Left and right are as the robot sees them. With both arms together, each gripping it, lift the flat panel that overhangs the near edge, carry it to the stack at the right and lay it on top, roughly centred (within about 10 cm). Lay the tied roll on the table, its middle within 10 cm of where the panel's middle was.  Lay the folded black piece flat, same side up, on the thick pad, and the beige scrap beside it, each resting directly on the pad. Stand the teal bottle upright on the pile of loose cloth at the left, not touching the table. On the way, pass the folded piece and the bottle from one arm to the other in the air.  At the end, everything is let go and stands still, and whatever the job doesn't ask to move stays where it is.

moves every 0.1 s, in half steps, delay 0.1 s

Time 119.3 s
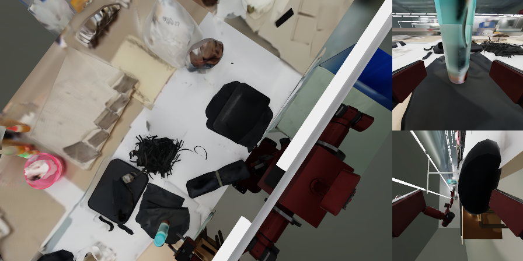C588 R610805193410500457500600500088e739780264 L457792066419517556557499582092e583778065

R506456501
R503474499
R500490500
hold
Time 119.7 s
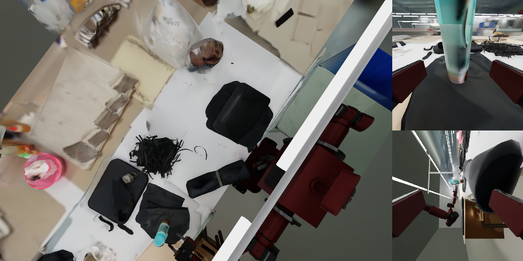C588 R611796193410500457500600500088e742779267 L457792066419517556557499582092e583778065

hold
hold
hold
hold
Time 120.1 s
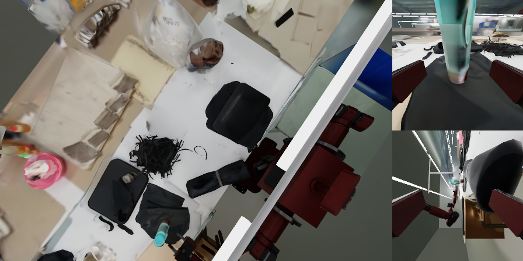C588 R611796193410500457500600500088e742779267 L457792066419517556557499582092e583778065

hold
hold
hold
hold
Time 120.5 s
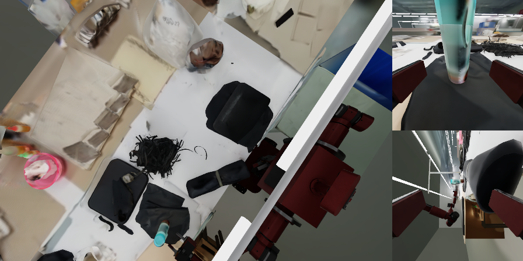C588 R611796193410500457500600500088e742779267 L457792066419517556557499582092e583778065

hold
hold
hold
hold
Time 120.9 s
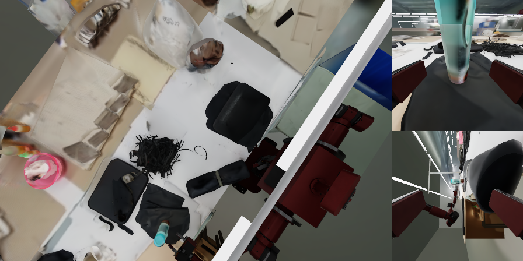C588 R611796193410500457500600500088e742779267 L457792066419517556557499582092e583778065

done
